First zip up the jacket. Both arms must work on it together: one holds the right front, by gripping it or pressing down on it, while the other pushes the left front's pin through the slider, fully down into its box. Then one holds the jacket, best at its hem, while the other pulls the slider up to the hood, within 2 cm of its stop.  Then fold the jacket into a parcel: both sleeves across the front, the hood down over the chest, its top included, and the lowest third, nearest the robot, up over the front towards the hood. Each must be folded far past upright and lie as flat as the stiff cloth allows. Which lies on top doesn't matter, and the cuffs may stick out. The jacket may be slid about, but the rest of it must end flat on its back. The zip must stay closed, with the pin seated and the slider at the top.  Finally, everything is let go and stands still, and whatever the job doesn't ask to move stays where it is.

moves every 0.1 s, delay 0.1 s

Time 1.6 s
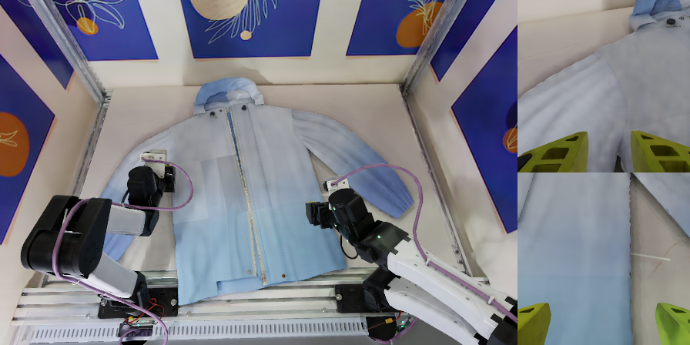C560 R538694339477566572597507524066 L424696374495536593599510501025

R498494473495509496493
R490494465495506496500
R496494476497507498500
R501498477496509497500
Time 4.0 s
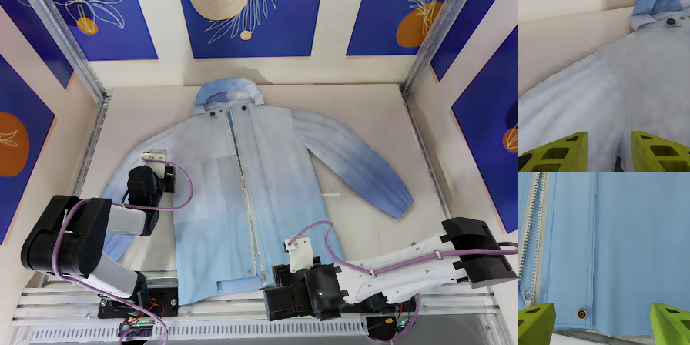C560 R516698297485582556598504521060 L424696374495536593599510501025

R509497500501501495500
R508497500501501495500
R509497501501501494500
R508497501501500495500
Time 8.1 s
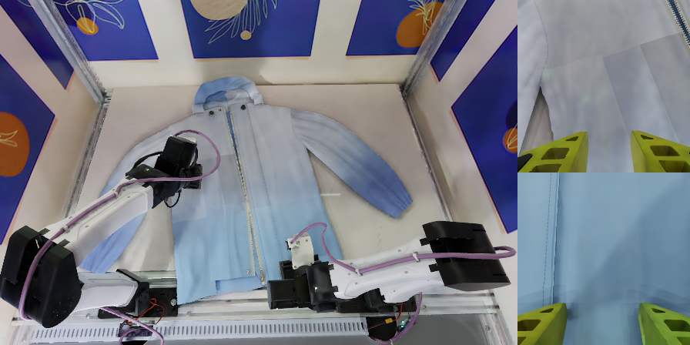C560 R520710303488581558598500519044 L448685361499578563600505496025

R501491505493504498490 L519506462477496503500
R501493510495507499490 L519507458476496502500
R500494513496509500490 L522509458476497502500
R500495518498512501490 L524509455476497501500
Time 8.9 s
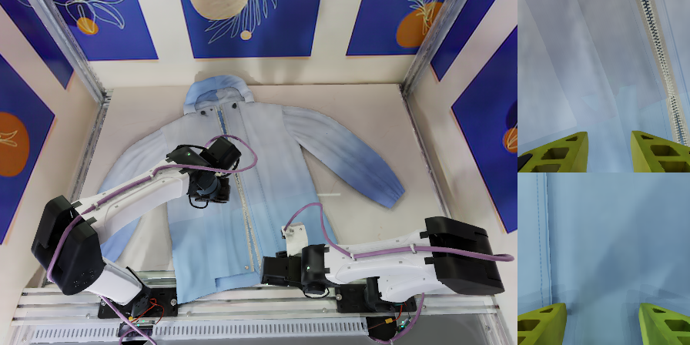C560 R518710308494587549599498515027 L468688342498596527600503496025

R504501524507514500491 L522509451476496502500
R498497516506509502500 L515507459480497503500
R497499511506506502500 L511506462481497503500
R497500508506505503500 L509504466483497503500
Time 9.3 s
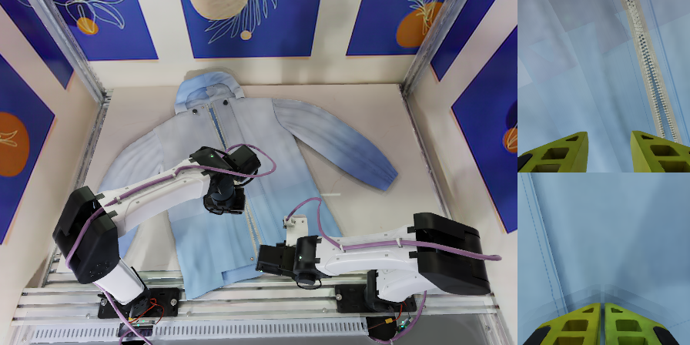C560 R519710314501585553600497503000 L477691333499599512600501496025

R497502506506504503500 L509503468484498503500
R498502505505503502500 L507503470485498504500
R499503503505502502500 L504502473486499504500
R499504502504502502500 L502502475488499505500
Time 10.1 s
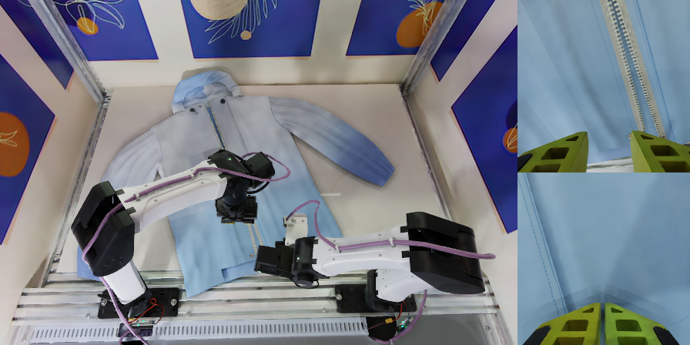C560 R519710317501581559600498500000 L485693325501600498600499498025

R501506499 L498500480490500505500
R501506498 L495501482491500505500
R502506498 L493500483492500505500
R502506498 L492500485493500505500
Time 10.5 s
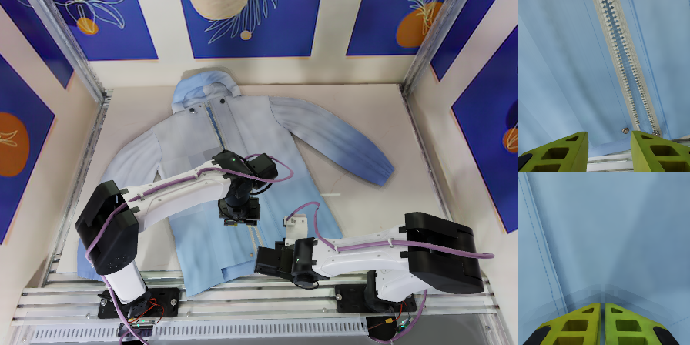C560 R519710317501580560600499500000 L486693324501600495600499498025

R502506498 L492500485493500506500
R502506497 L492500485493500506500
R502506497 L492500487493500505500
R502506497 L493500490495499504500
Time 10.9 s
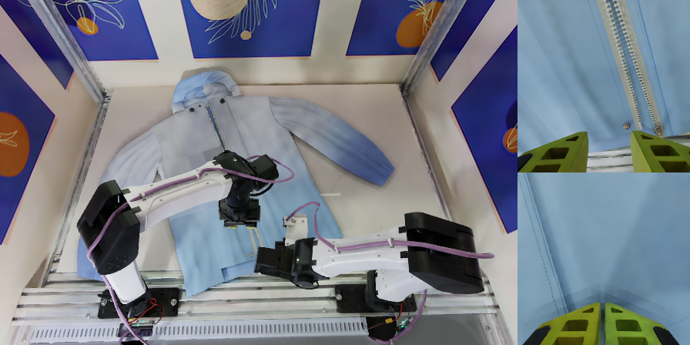C560 R519710317501580560600499500000 L486694322499600492600500498025

R502506497 L494499494497499503500
R502506497 L496499497
R502506497
R502506497
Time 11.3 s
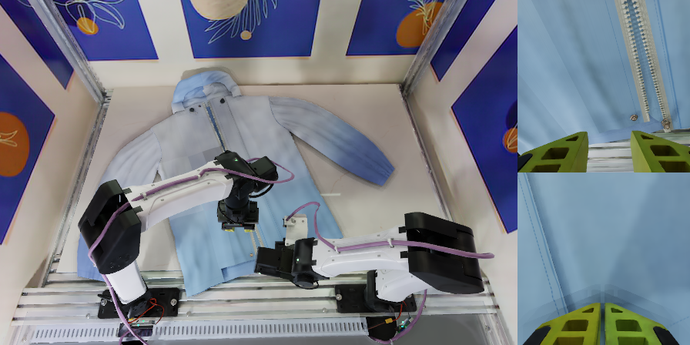C560 R519710317501580560600499500000 L484693320497599489600503499025

R502506497
R502506497
R495498498500501504500
R488490499501501507500
R490481499501501506540
R491473499500501506540
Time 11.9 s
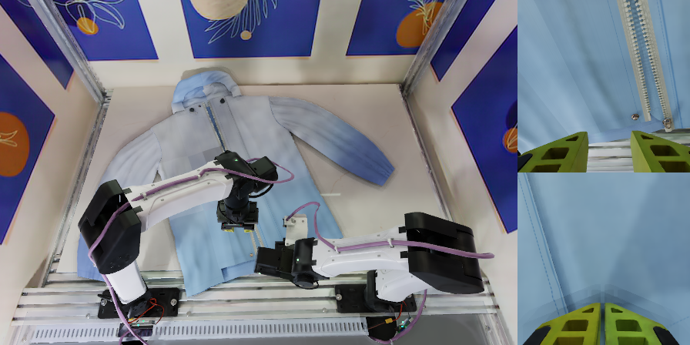C560 R519710317501580560600499500000 L484693320496599488600504499025

R494470498499494504540
R500469496499487502517
R505471495499481500510
R508475495499478497500
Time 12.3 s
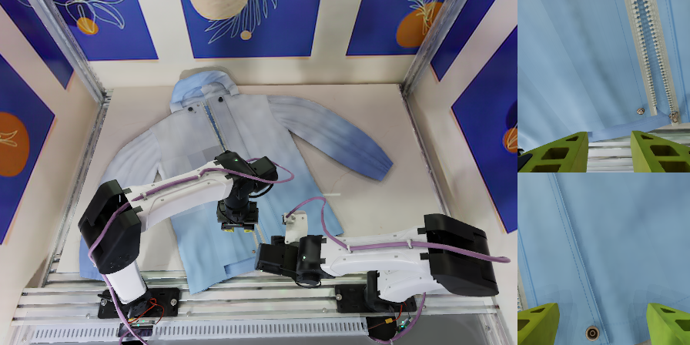C560 R516704316493580560600504506055 L484693320496599488600504499025

R513481494498476494500
R514484495498476493500
R510489495498482494500
R505493496499488496500
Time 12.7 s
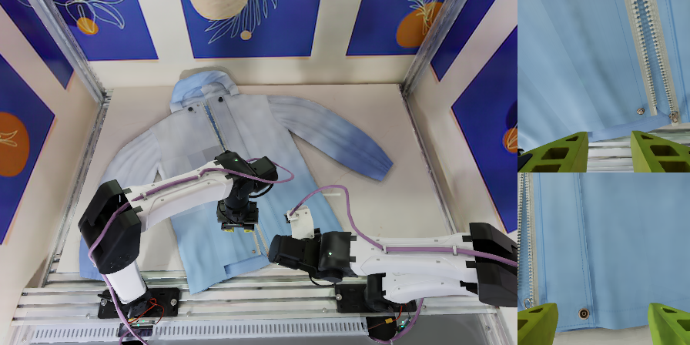C560 R519698315483581556596502526056 L484693320496599488600504499025

R502498497499493497500
R502497498500496499500
R502497499
R502496500
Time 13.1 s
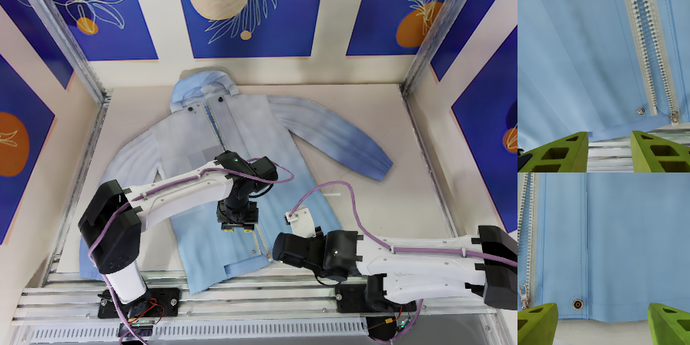C560 R520697314482582554594498533056 L484693320496599488600504499025

R501496500
R500496500
R500498500
hold
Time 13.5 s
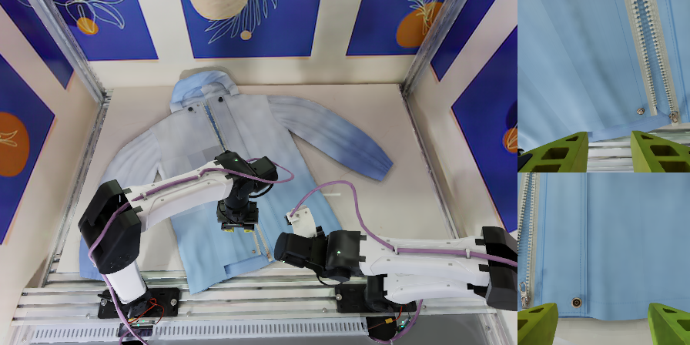C560 R520697314482582554594498535056 L484693320496599488600504499025

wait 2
R501502508
R502506516500499501500
R502508523500498501500
R497507524500495502500
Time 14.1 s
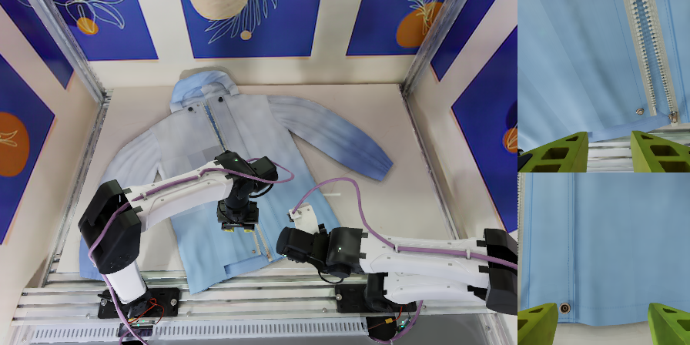C560 R523698317485583553595497533056 L484693320496599489600503499025

R490512516501494504500
R486517509502494504500
R485517503502495504500
R486515503501496504500
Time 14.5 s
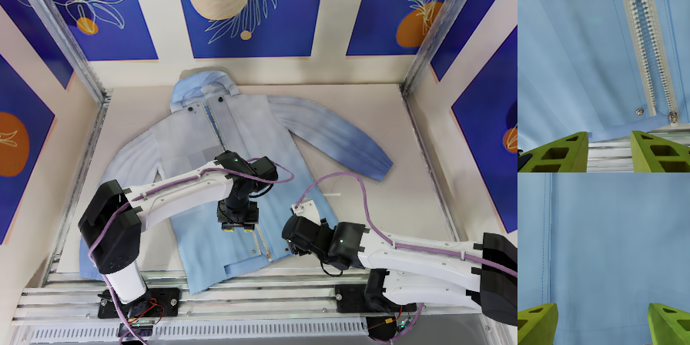C560 R525703321484584552594496534056 L484693320497599489600503499025

R485512504502498505500
R487511504501498505500
R488507504501499504500
R489502504501499504500
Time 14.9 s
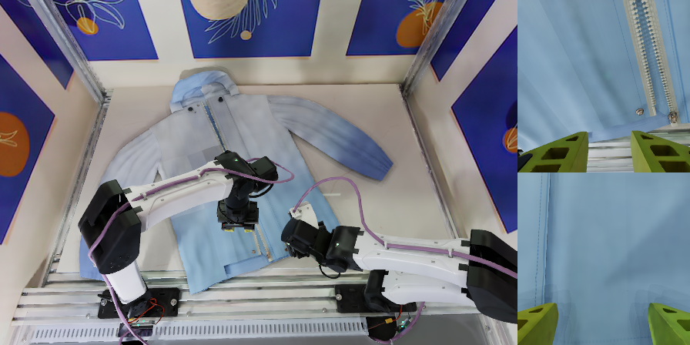C560 R525708321483584552593496536056 L484693320497599489600503499025

R489500504502499504500
R491501503501499503500
R492504503
R492507502
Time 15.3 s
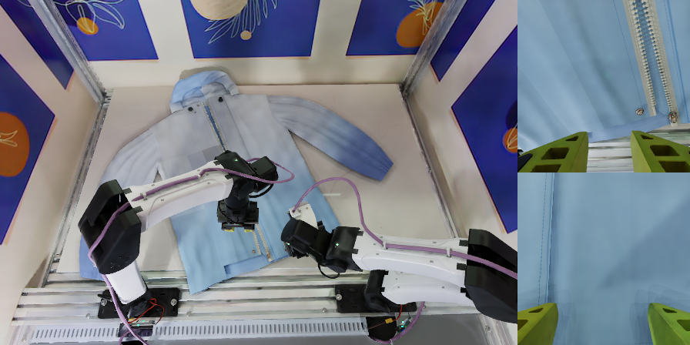C560 R524708321481583552593498537056 L484693320497599489600503499025

R494508502
R494509502
R494508502
R494507502
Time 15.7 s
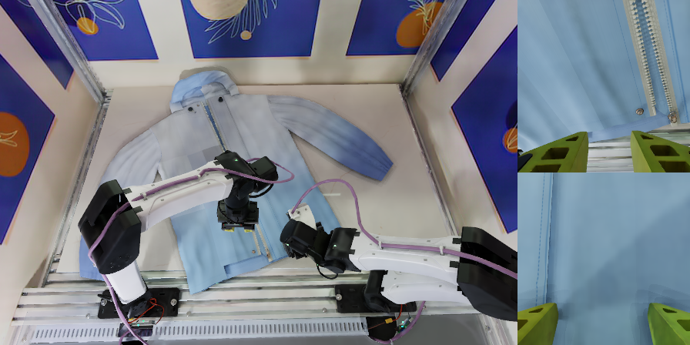C560 R523710321481583553593498537056 L484693320497599489600503499025

R497507501
R499507500
R501507499
R501507499
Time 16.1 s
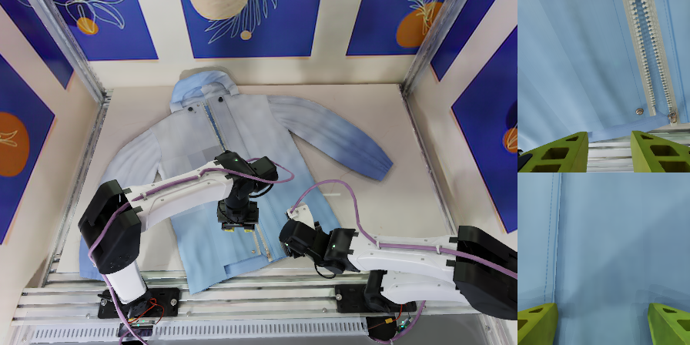C560 R521710322479582554593500537056 L484693320497599489600503499025

R502507499
R502507498
R503506497499500498486
R504506497498500498486
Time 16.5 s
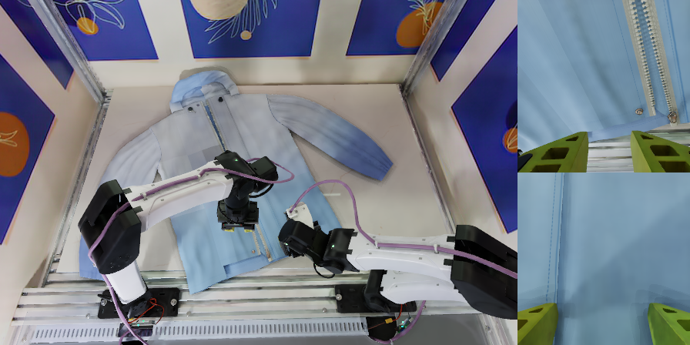C560 R521710322478581554593500537053 L484693320497599489600503499025

R505506496498500498492
R504506495498500498500
R504506496498500498500
R504506496498500498500
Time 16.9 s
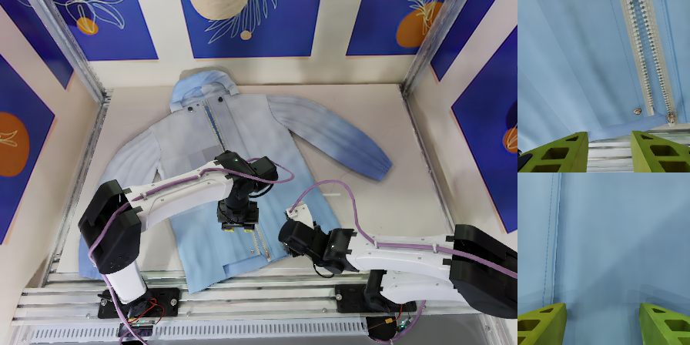C560 R521710323478581555593500537045 L484693320497599489600503499025

R504506495498500498493
R504506495498500498493
R504506495497500498493
R504506495497499498490
R504506495497499498490
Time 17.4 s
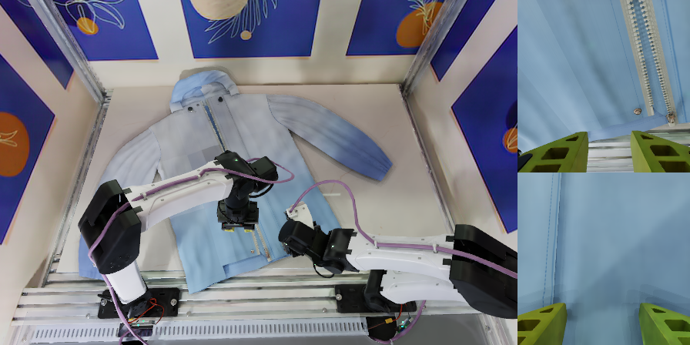C560 R521710323478581555593500537045 L484693320497599489600503499025

R504506496498500498490
R504506496498500498490
R504506496498500498490
R504506496498500498490
R504506495498500498490
R504506495498500498490
R504506495498500498490
R504506495497499498490
R504506495497499498490
R504506495497500498490
R504506496498500498490
R504506496498500498490
R505506496498500498490
R504506496498500498490
R504506496498500498490
R504506495498500498490
R504506495498500498490
R504506495497500498490
R504499495495500497490
R504492494492501495490
R503491492492504496490
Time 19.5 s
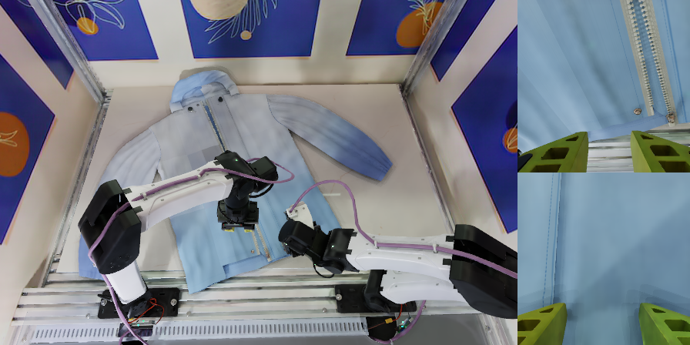C560 R521710323478581555593500537045 L484693320497599489600503499025

R504493488493506496490
R505496486495508497490
R506498485496511498490
R506497486497513498490
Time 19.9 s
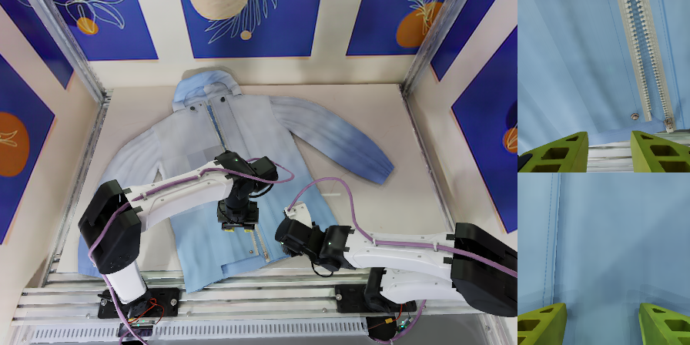C560 R520709322481583552594500535045 L484693320497599489600503499025

R506496488498514498490
R506495490498515498490
R507494492499516498490
R507494494499517498490
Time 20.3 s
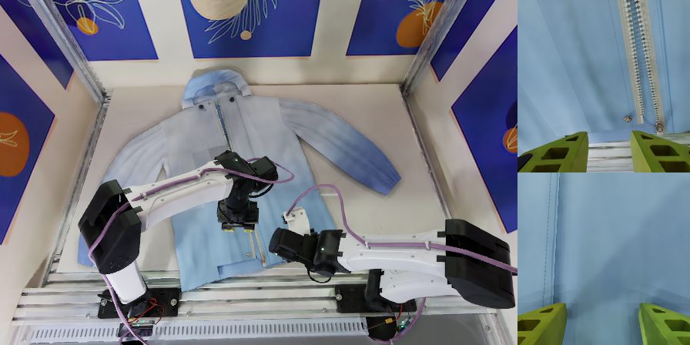C560 R519710317485585551596501527045 L484693320497599489600503499025

R507493495500517499490
R507493497501517499490
R506492498501517499490
R505492499501517499490
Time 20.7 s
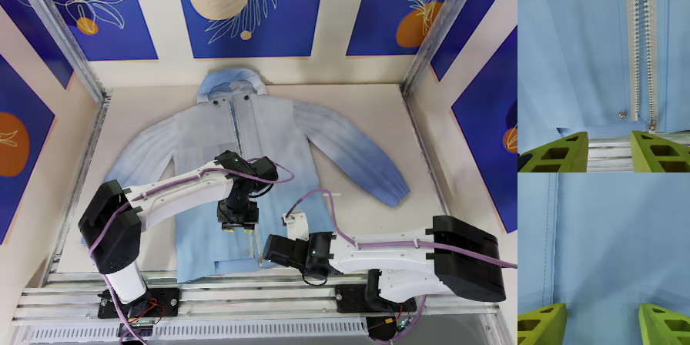C560 R518710316490585551598501518045 L484693320497599489600503499025

R504491500501516499490
R504494501504515499490
R504497501506514499490
R505497501506511499490
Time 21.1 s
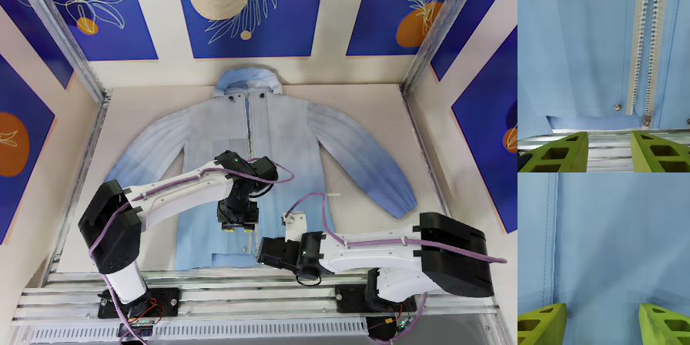C560 R517710315496585552600501506045 L484693320497599489600503499025

R506499502506509498490
R506502502506507499490 L500501500
R506505501508506499490
R506506501507506499490
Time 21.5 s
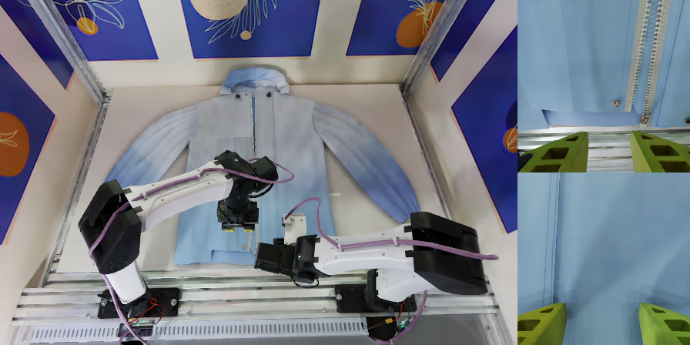C560 R517710316499583556600500502045 L484693320497599489600503499025

R506506501506505499490
R506506501503505499490
R506506500501504499490
R506506499501504499490
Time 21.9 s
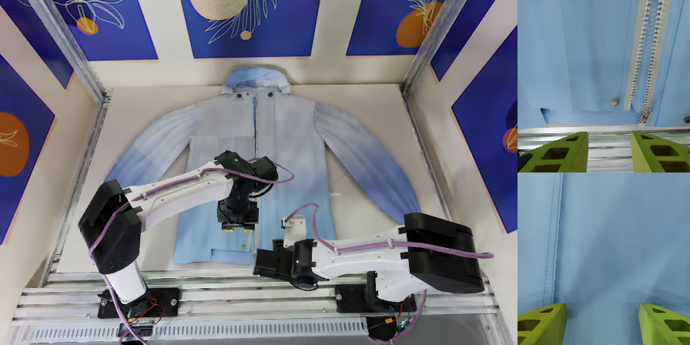C560 R517710316499580560600500502045 L484693320497599489600503499025

R506506499500504499490
R506506499500504499490
R506506499500504499490
R506506499500504499490
R506506499500504499490
R506506499500504499490
R506506499500504499490
R506506499500504499490
R506506499500504499490
R506506499500504499490 L496510498500503500500
R506506499500504499490 L493519496500507500500
R506506499500504499490 L494526497500506500500
R506506499500504499490 L500524501501505498500
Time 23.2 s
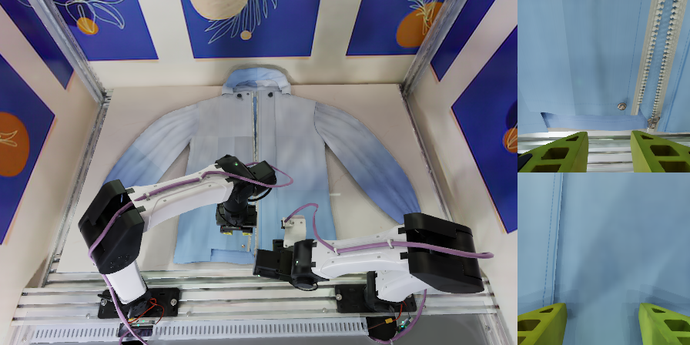C560 R517710316499580560600500502045 L483697319495599488600505498025

R506506499500504499490 L505517504502504497500
R506506499500504499490 L505516504502503497500
R506506499500504499490 L504515503501502498500
R506506499500504499490 L503515502
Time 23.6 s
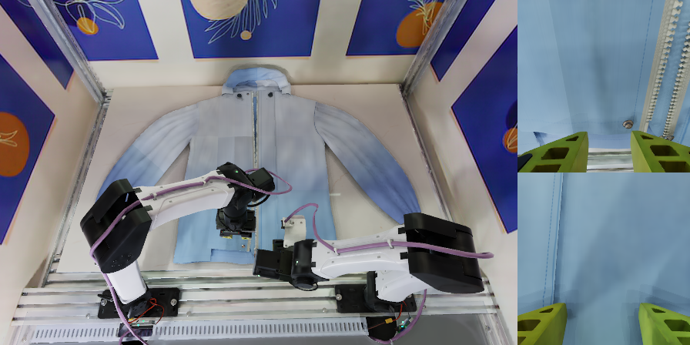C560 R517710316499580560600500502045 L482704318495599488600504495025

R506506499500504499490 L503510502
R506506499500504499490 L502505502
R506506499500504499490 L502504502
R506506499500504499490 L501507501
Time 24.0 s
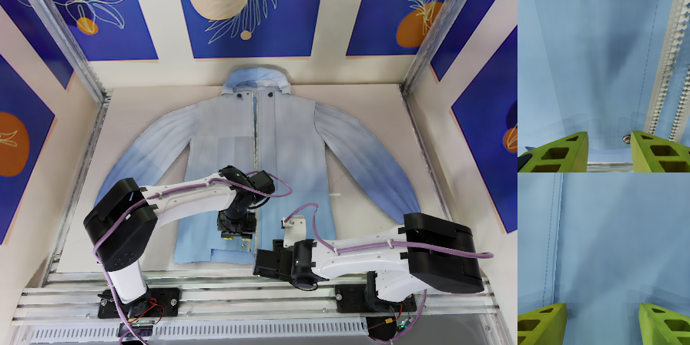C560 R517710316499580560600500502045 L483707319496599488600504495025

R506506499500504499490 L500508501
R506506499500504499490 L500510501
R506506499500504499490 L500510501
R506506499500504499490 L500508501
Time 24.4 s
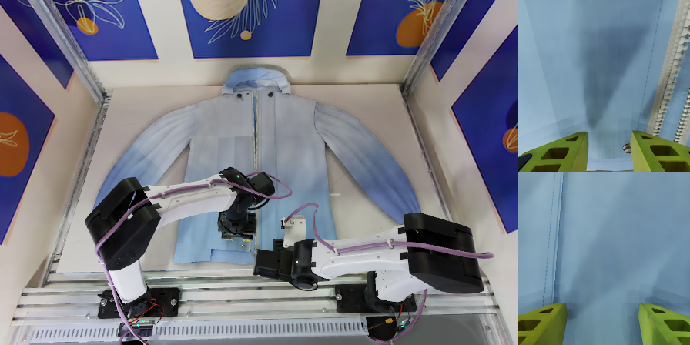C560 R517710316499580560600500502045 L483709319496599488600503495025

R506506499500504499490 L500506501
R506506499500504499490 L500506501
R506506499500504499490 L500506501
R506506499500504499490 L500505501
R506506499500504499490 L500506501
R506506499500504499490 L500506500
R506506499500504499490 L499505500500502500475
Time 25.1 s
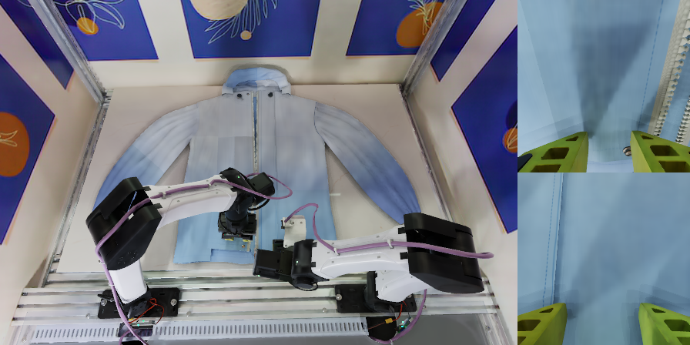C560 R517710316499580560600500502045 L483709319496599489600503495025

R506506499500504499490 L499505500500501501475
R506506499500504499490 L498504500500501501492
R506506499500504499490 L499502500500501501495
R506506499500504499490 L499502500500501500495
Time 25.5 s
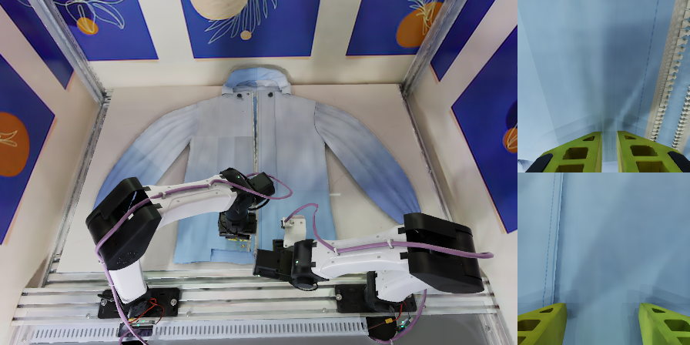C560 R517710316499580560600500502045 L483709319497599489600503494006

R506506499500504499490 L499502500500501500495
R506506499500504499490 L499502500
R506506499500504499490 L499502500
R506506499500504499490 L499502500
R506506499500504499490 L499502500
R506506499500504499490 L499502500
R506506499500504499490 L499502500
R506506499500504499490 L499502500
R506506499500504499490 L499502500
R506506499500504499490 L499502500
R506506499500504499490 L499502500
R506506499500504499490 L499502500
R506506499500504499490 L499503500
R506506499500504499490 L499502500
R506506499500504499490 L501501500500499500495
R506506499500504499490 L504500500500498501495
R506506499500504499490 L506499500500496500495
R506506499500504499490 L509498500500495500495
R506506499500504499490 L511496500500493500495
R506506499500504499490 L513495501500492500495
R506506499500504499490 L511495502500493500495
R506506499500504499490 L509496502500494500495
R506506499500504499490 L508496502500495500495
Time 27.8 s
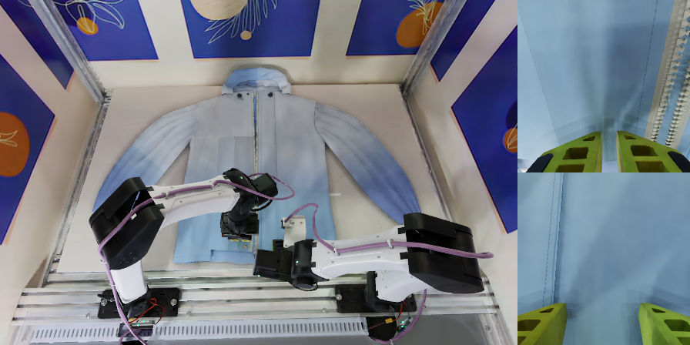C560 R517710316499580560600500502045 L484709319496599489600504497006

R506506499500504499490 L507496502500495499495
R506506499500504499490 L507495502500495499495
R506507499500504499490 L507496502500496499495
R506506499500504499490 L506496502500496499495
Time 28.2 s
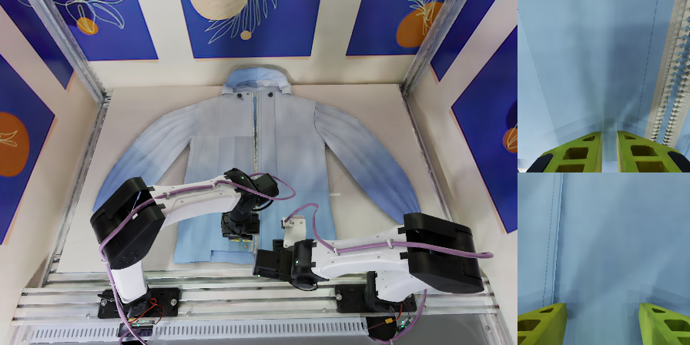C560 R517710316499580560600500502045 L485709319496599489600504498006

R506506499500504499490 L504496502
R506506499500504499490 L502496501
R506506499500504499490 L501496501
R506507499500504499490 L500496500
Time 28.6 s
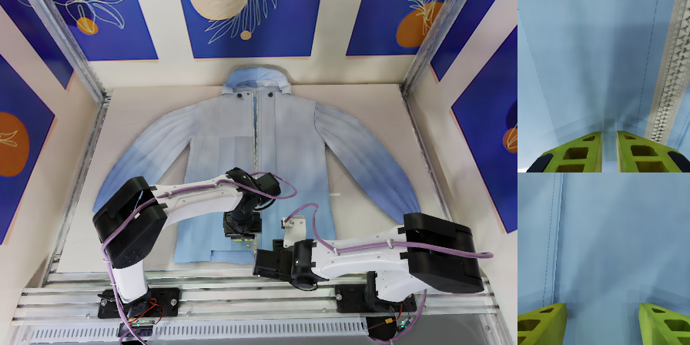C560 R517710316499580560600500502045 L486709319497599489600503501006

R506507499500504499490 L499497500
R506506499500504499490 L499497500
R506506499500504499490 L499497500
R506506499500504499490 L499497500
R506506499500504499490 L498498500
R506506499500504499490 L498498500
R506506499500504499490 L498498500
R506507499500504499490 L498498500
R506506499500504499490 L499498500
R506506499500504499490 L499498499
R506506499500504499490 L499498499
R506506499500504499490 L498498497
R506506499500504499490 L498498494
R506507499500504499490 L498499490
R506506499500504499490 L498499486
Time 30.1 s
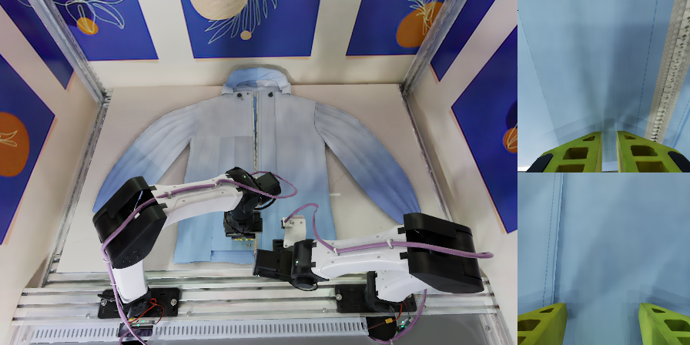C560 R517710316499580560600500502045 L487708319497599488600503502006

R506506499500504499490 L498500483
R506506499500504499490 L498501481
R506507499500504499490 L498502482
R506506499500504499490 L498502482
